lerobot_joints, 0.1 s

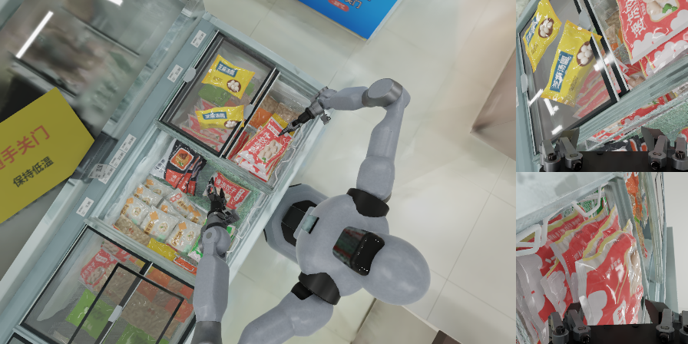R joints -3 17 -90 71 -57 29 60, 367 -321 346, 38 87 -31, 13 28 95, 71. L joints -64 -41 115 -119 -32 10 6, 487 56 529, 45 -54 -71, -69 29 -66, 74. Camera 320 21 1627, 4 -9 -99, -85 -52 2
{"right_j1.pos": -3.0, "right_j2.pos": 16.7, "right_j3.pos": -89.9, "right_j4.pos": 71.5, "right_j5.pos": -56.6, "right_j6.pos": 29.0, "right_j7.pos": 60.3, "right_grip.pos": 79, "left_j1.pos": -63.9, "left_j2.pos": -41.4, "left_j3.pos": 115.4, "left_j4.pos": -119.1, "left_j5.pos": -31.8, "left_j6.pos": 10.1, "left_j7.pos": 5.9, "left_grip.pos": 82}

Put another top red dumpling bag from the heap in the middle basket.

{"right_j1.pos": -3.0, "right_j2.pos": 16.7, "right_j3.pos": -89.9, "right_j4.pos": 71.4, "right_j5.pos": -56.6, "right_j6.pos": 29.0, "right_j7.pos": 60.3, "right_grip.pos": 78, "left_j1.pos": -68.4, "left_j2.pos": -37.1, "left_j3.pos": 119.4, "left_j4.pos": -118.9, "left_j5.pos": -23.0, "left_j6.pos": 5.5, "left_j7.pos": 6.4, "left_grip.pos": 83}
